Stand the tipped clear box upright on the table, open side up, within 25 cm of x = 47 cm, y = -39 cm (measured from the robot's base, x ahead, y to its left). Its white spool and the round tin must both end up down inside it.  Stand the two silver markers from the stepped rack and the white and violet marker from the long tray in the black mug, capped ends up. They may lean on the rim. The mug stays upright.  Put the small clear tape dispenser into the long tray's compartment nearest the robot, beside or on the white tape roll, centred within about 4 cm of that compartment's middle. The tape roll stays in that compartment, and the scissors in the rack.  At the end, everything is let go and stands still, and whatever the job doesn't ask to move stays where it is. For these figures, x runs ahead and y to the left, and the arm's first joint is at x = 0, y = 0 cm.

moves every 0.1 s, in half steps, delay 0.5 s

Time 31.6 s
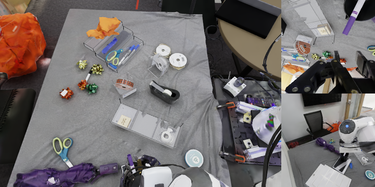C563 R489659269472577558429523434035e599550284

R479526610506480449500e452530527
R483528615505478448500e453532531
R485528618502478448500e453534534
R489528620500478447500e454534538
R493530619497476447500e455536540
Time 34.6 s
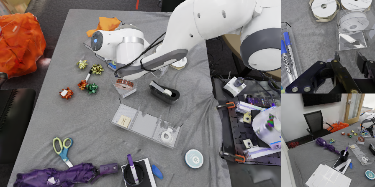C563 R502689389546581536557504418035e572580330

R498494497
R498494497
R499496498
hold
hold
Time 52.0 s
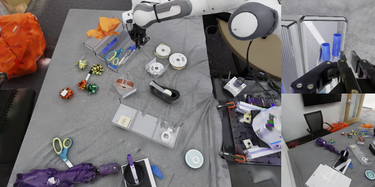C563 R494707426493599486581498442007e587601365

R511540524
R515544526
R514544525
R513544523
R510544520501498502521
R512544519501498502521
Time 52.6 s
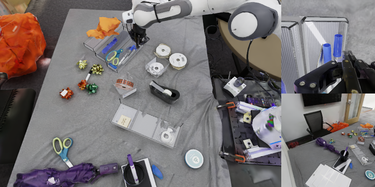C563 R494707427492599487581499441005e587602365

R511544517501498502518
R503534513500498503509
R503516508
R509504505
R508484507500496503500
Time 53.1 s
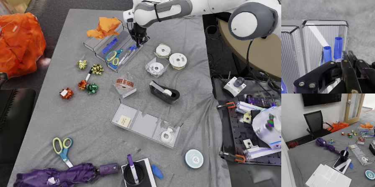C563 R495708429492599487580498440017e587602365

R507464509
R496462518503488508500
R484460525507482512500
R470466530509476518500
R465472530509474518500
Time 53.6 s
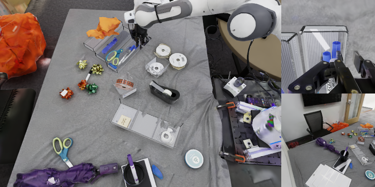C563 R495709430492599487580499440026e588603366

R465480527509476518500
R472486519505482514500
R475498517504486512500
R477504516504488512500
R477506516504488512500
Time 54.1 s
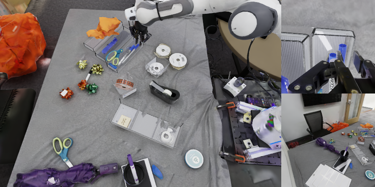C563 R494706434487599491585507447026e589603367

R481506512502490509500
R486506508501492507500
R488506504501494507500
R490504503501496504500
R490498503
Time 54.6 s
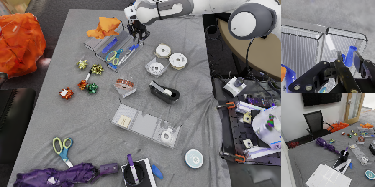C563 R491707437481598493588513455026e589605367

R491500502
R491500502
R491498502
R491500502
R491500502
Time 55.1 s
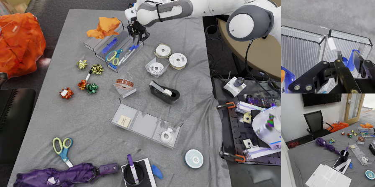C563 R490709438480598493589515456026e589607368

R491500502
R493500501
hold
hold
hold
hold
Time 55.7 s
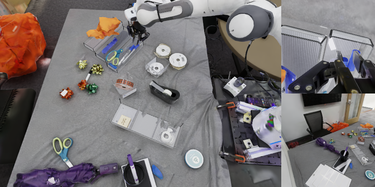C563 R490709438480598493589516457026e589607368

R502500496
R502500496
R502500496
R502500496
R503500498
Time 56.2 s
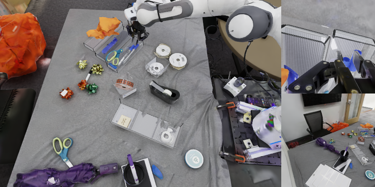C563 R489709438478597493589517457026e589608368

R503500498
R503500498
R503500498
R503500498
R503500498
R503500498
hold
R502484496
R502466496
R503460485498504497500
R503454475495510494500
R504458459494518489500
R504466444492524483500
R504472434492526481500
R507476434493526478500
R510484454497522482500
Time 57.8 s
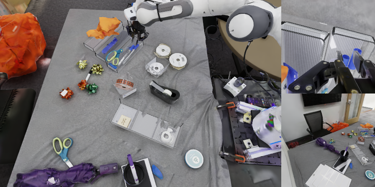C563 R489707436480597491589515457026e589607367

R510490474499520486500
R512498493501514492500
R512502506502512493500
R511506511502508496500
R507512512503508498500
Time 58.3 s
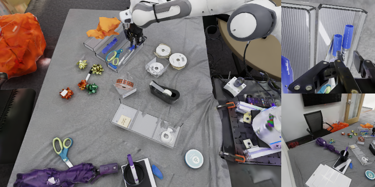C563 R487706425487598486585504447026e587604365

R506508511504508499500
R502500509503508500500
R502494509504506502500
R503494508504506502500
R503494508504506502479
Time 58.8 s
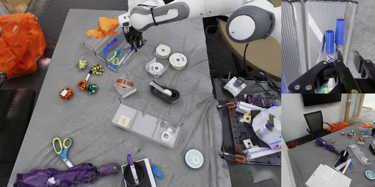C563 R489709422492599485583499444026e585604364

R503494508504506502479
R505494506504506502482
R506496505503506500492
R510500510503506500500
R514504515
